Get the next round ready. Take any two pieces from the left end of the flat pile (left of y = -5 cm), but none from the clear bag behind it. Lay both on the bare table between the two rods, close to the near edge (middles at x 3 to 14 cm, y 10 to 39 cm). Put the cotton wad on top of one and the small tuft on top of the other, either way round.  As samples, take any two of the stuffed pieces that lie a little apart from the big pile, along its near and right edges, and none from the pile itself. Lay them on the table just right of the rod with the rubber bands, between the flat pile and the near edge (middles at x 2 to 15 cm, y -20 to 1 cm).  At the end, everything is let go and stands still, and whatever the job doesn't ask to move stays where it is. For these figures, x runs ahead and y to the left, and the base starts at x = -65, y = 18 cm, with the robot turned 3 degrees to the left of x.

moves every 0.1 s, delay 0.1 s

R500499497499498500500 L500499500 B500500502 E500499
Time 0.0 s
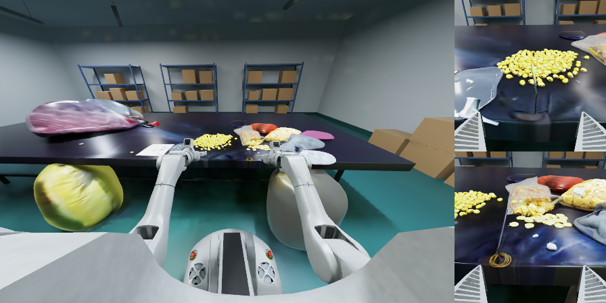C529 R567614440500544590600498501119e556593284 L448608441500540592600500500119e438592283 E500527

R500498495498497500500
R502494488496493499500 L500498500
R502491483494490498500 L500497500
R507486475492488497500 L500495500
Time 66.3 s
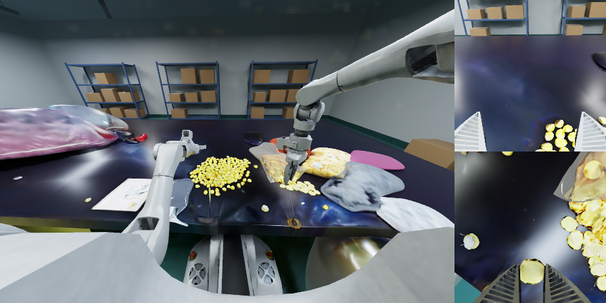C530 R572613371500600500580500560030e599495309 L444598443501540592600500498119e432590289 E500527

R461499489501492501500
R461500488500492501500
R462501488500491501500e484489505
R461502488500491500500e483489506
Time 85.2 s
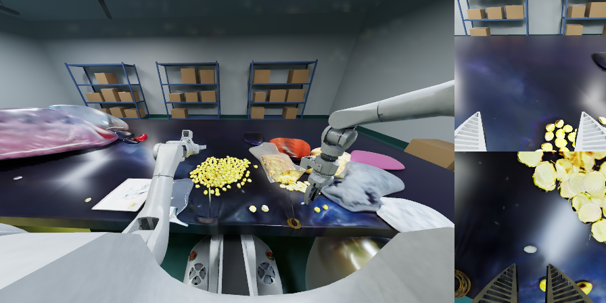C530 R597633358498600499593502538036e617512295 L444598443501540592600500498119e432590289 E500527

R498498508501505499500
R499499505500505499500
R499501503500504499500
R499500503500503499500
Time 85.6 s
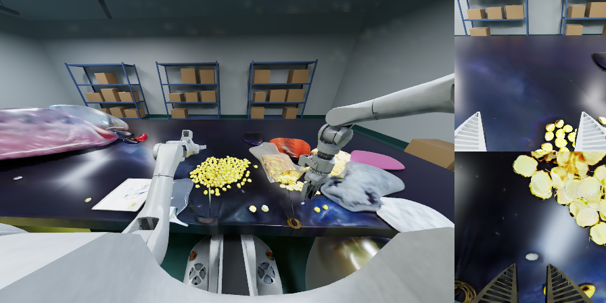C530 R596632360499600500595501531036e616510297 L444598443501540592600500498119e432590289 E500527

R499500502e497493503
Re498493502
R502498502
R502498501
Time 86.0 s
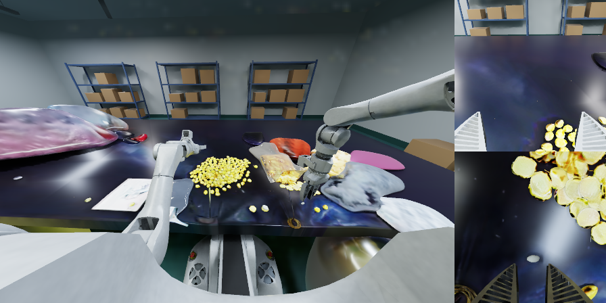C530 R595632361499600500595501530036e615509298 L444598443501540592600500498119e432590289 E500527

R502499500
R502499500
hold
hold
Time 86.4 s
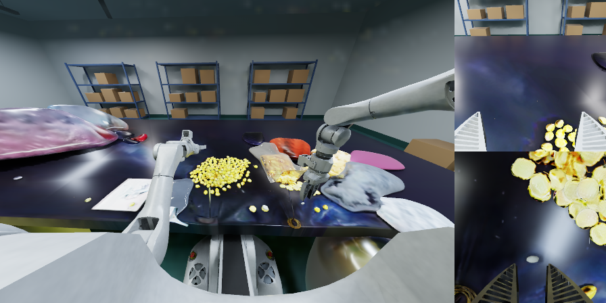C530 R595632361499600500595501530036e615509298 L444598443501540592600500498119e432590289 E500527

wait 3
R499504501
R499508502
R500517502
R499524502
R498521500
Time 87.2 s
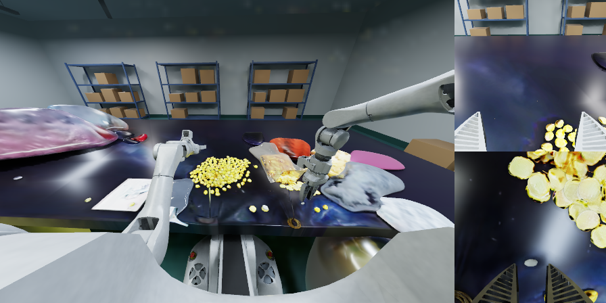C530 R596637362500600500595500530036e614511299 L444598443501540592600500498119e432590289 E500527

R498515500
R499510501
R499508501
R499505500500500500495
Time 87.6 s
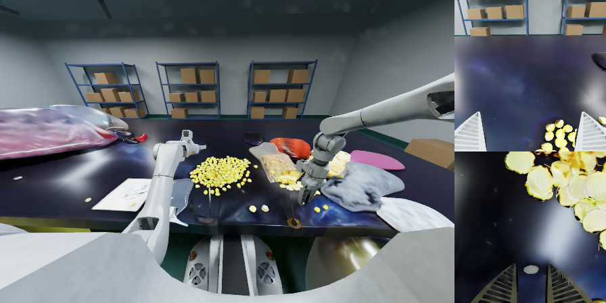C530 R596641362500600500595500530036e614513300 L444598443501540592600500498119e432590289 E500527

R499503501501500500495
R499502501501500500495
R498501500500501501495
R499500500500501500495
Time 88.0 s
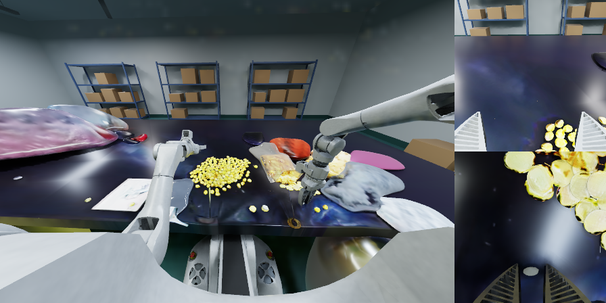C530 R596642362500600501595500530029e614514300 L444598443501540592600500498119e432590289 E500527

R499500500500500500495
R498501500500500500495
R498501500500500501495
R499501499500500500495
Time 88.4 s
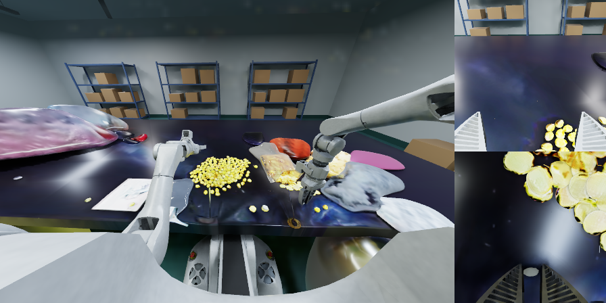C530 R595642362500600501596500529020e614514300 L444598443501540592600500498119e432590289 E500527

R500500500500500500495
R499500500500500500495
R499500500500500500495
R500500500500500500495
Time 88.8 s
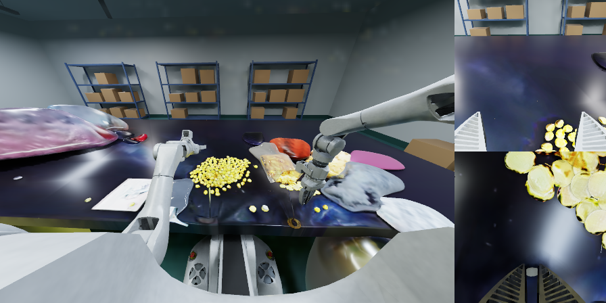C530 R595642362500600501596500529013e614514300 L444598443501540592600500498119e432590289 E500527

R500500500500500500495
R500500500500500500495
R500500500500500500495
R500495500500500500509
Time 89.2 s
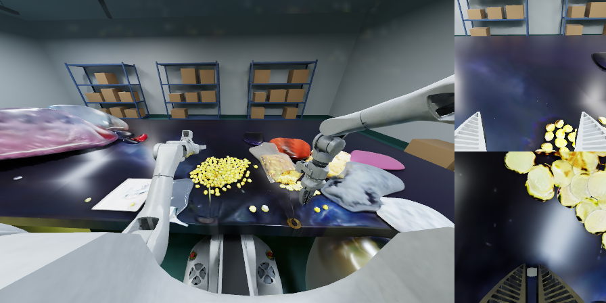C530 R595642362500600501596500529012e614514300 L444598443501540592600500498119e432590289 E500527

R500489500
R500478500
R501471501
R501472501
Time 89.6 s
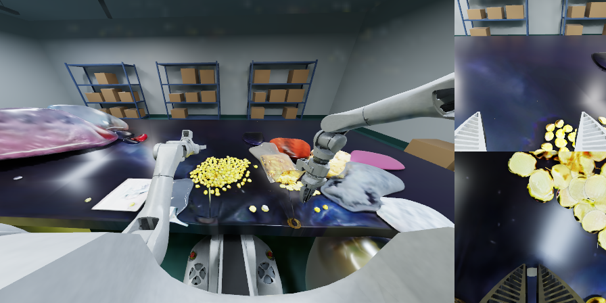C530 R595636362500600500596500530013e614511299 L444598443501540592600500498119e432590289 E500527

R501476500
R502486500
R502494500
R502498499
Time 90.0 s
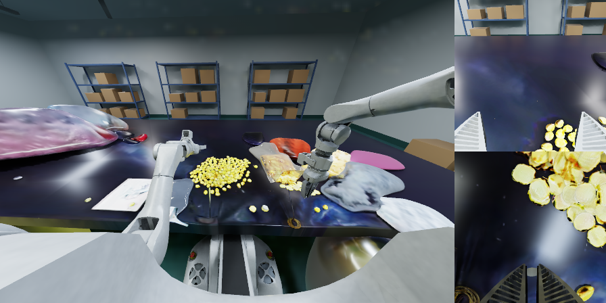C530 R595630362500600501596500530013e614508298 L444598443501540592600500498119e432590289 E500527

R502498499
R502498499
R502498499
hold
hold
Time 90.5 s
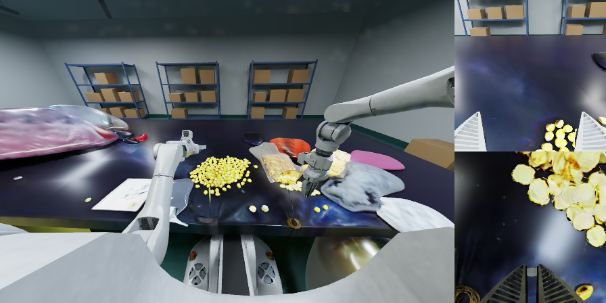C530 R595630362500600501596500530013e614508298 L444598443501540592600500498119e432590289 E500527

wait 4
R496495499
R492489499
R482476498500497500500
R475465497500496500500
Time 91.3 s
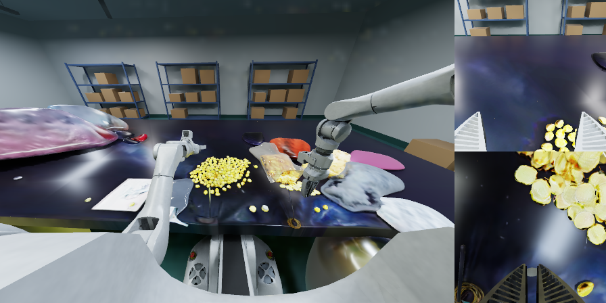C530 R593625361500600500595500530013e614505298 L444598443501540592600500498119e432590289 E500527

R463462497500495500500
R455465498501494500500e484468506
R456478497501493500500e482472508
R461489500502494499500
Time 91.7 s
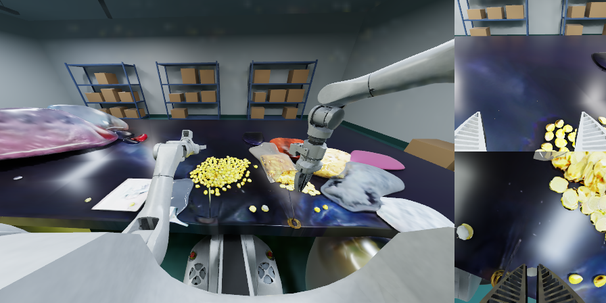C530 R577613358499600499593501537013e609497300 L444598443501540592600500498119e432590289 E500527

R464495498501495499500
R464499497501495500500
R462500498501494500500
R462502497500495500500
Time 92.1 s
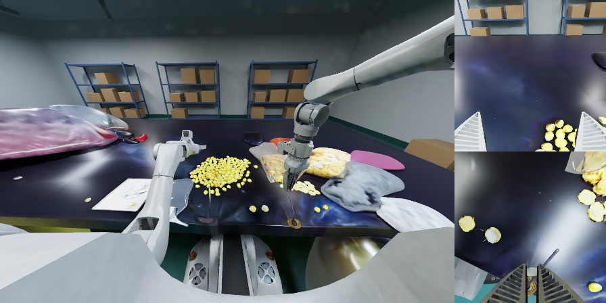C530 R563612357499600500590500543013e603491304 L444598443501540592600500498119e432590289 E500527

R462509495500495500500
R463514495500495500500
R463516494500495500500
R475512496500497500500
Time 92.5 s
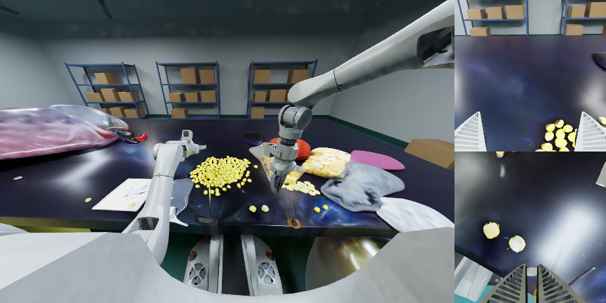C530 R549615356500600501587500549013e597491309 L444598443501540592600500498119e432590289 E500527

R477516495500497500500
R472521495500496500500
R469524493499496500500
R477519494
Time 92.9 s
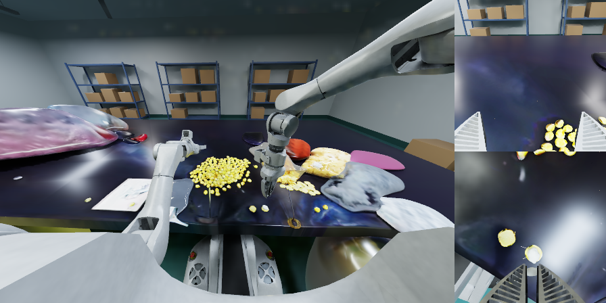C530 R540622354500600501585500553013e591493313 L444598443501540592600500498119e432590289 E500527

R482517497500498501500
R483515499
R485514498500498500500
R487512497
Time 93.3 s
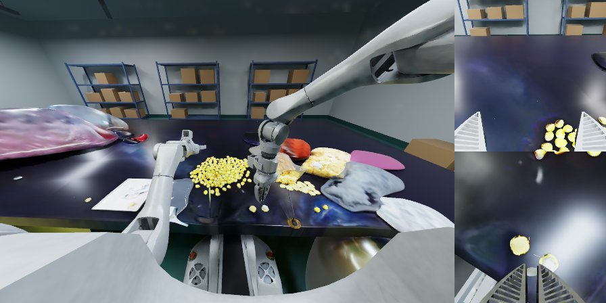C530 R534627353500600501584500555013e587496316 L444598443501540592600500498119e432590289 E500527

R489509498
R490507499
R492505500
R493505500500499501500e499508503
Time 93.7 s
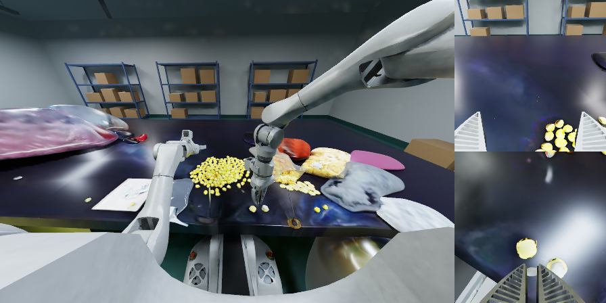C530 R532630353500600500583500555013e585497318 L444598443501540592600500498119e432590289 E500527

R492505500e499509503
R494507499
R494507499
R494504500
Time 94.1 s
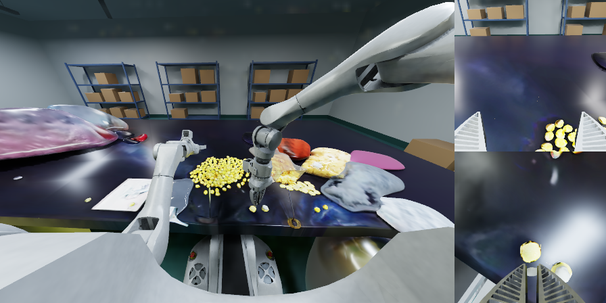C530 R530632353500600500583500556013e585499319 L444598443501540592600500498119e432590289 E500527

R495502500
R496501500
R496501500
R496501500
R496501500
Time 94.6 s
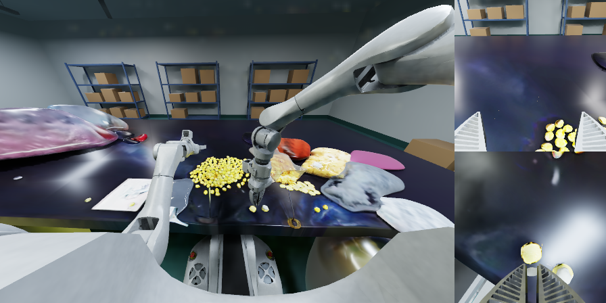C530 R530632353500600500583500556013e584500319 L444598443501540592600500498119e432590289 E500527

R497501500
hold
hold
hold
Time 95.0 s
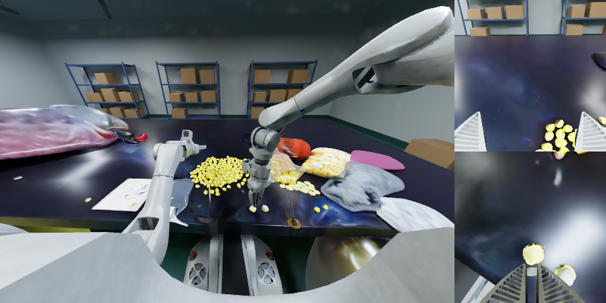C530 R529632353499600500583500556013e584500320 L444598443501540592600500498119e432590289 E500527

hold
R499503503
R498507506
R498511505
R499512503
R499511502
